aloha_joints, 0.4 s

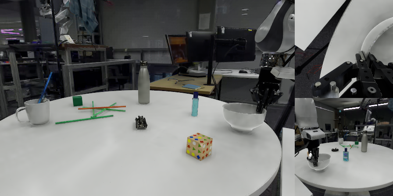R joints -30 -12 -14 -171 13 160 -7, 242 -211 78, 9 7 -99, 74 67 11, 8. Camera 198 598 302, 57 -78 -24, -81 -59 0
[-0.517, -0.210, -0.244, -2.987, 0.228, 2.785, -0.124, 0.09]

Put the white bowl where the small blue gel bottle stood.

[-0.465, -0.165, -0.284, -2.985, 0.317, 2.821, -0.209, 0.00]
